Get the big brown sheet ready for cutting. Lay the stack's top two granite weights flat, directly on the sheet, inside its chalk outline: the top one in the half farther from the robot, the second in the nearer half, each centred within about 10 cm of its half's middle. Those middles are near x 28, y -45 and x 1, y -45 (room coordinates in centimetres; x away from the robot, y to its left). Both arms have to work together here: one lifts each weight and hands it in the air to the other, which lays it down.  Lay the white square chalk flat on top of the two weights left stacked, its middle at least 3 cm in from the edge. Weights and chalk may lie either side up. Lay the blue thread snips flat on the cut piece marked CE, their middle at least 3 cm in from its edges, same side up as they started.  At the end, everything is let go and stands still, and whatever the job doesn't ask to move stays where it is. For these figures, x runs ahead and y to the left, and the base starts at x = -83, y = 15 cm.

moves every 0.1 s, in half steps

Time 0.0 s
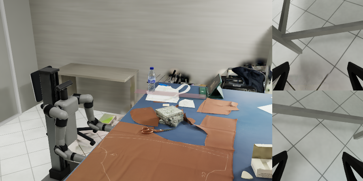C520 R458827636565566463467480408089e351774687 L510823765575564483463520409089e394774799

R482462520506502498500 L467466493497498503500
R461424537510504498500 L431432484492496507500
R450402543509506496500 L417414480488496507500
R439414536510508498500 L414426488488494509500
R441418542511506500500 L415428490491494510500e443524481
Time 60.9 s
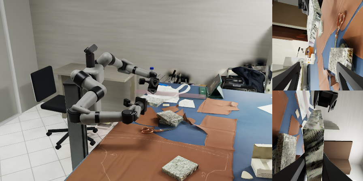C520 R514651632544511589510401507021e415650581 L529653686498517401477596517056e466631779

R498516448495522508490 L527520514517484515500
R496526444495522510490 L527516518515484513500
R495526430491526513490 L529522518517482519500
R497512438495524508490 L523522516517486517500
R497516436495524510490 L525518518517486515505
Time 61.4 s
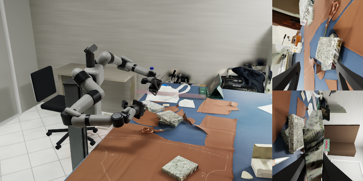C520 R513655618560518578518402509021e405656585 L535657688507530405461589525056e465625780

R491520430493524511490 L530522520519482517505
R491514434495522508490e472532524 L526522520517484517500
R491516430495524508490e476536528 L522520520515484515500
R488514427493526509490 L524522520517482517500
R489504431494524506490 L520522521517484517500
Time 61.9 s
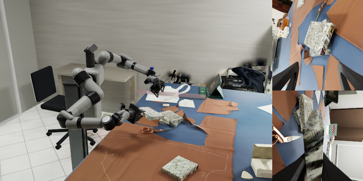C520 R510657603572526564525404510021e398663591 L541663692515545412445578530060e465620780

R487512429495524508490 L517516517515488515500
R482520427493524511490e488526525 L517518519517486517500
R482516427493524511490e494530527 L518520521517484517500
R482508423495524508490 L516518521515486517500
R480504423492524507490 L516516521515486517500
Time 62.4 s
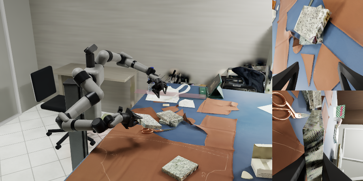C520 R506660586582533548533406508021e394668596 L545667696517558420431565532060e464617779

R478508425493522509490 L516518521515484517500
R476518424493524511490e503520518 L514518521515484517500
R474518422491524513490e507524519 L511518519515486517500
R474510420493524509490 L511516517515486517500
R486500447492516505490 L507510510511492509500
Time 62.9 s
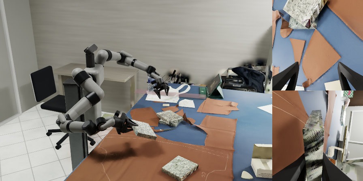C520 R500663569587539530540408504021e393671600 L548671700518570431419551529060e465614779

R484504451492514507490 L507510512511492509505
R478508444491516511490 L507516517513488515505
R470508424491522511490e511510507 L509516519513486517500
R478510447495516508490e515512507 L509510515509490511500
R478506449494516506490 L507510514511490511500
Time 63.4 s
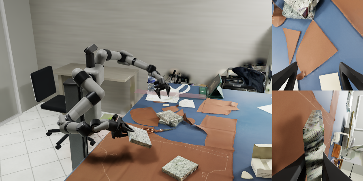C520 R495665557588544517545411501021e394673602 L550674703517577439412539526064e466613777

R473504440491518509490 L507516518513488515500
R468502424491522511490 L510514521515486517500
R478506447495516508490 L507510516511490511500
R485520455495512508490e514504501 L507512518513488515500
R487532455493512509490e518508501 L508520527520482523500
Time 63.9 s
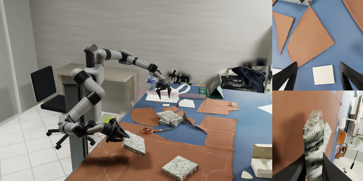C520 R489668544587549502549413499021e395674602 L552677708512586451405524520064e469612774

R495556462494510506490 L510518531522478524500
R507570483498504504490 L508514527522480524500
R512542499 L505508516513488515500
R506512496 L503508516513486515500
R504504494 L502514528520480523500
